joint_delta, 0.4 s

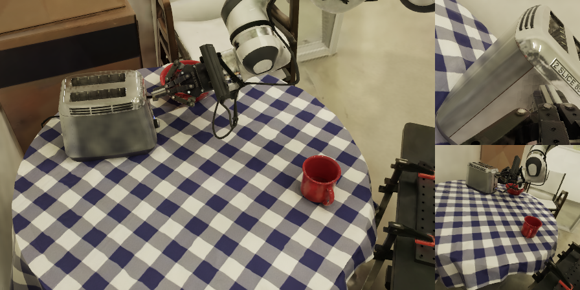R joints -26 48 18 -91 115 142 -13, 822 -52 167, 85 46 -26, 50 -54 68, 0. Camera 406 779 933, 20 -66 -72, -96 -30 0

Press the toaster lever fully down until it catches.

R499555493538516495468501
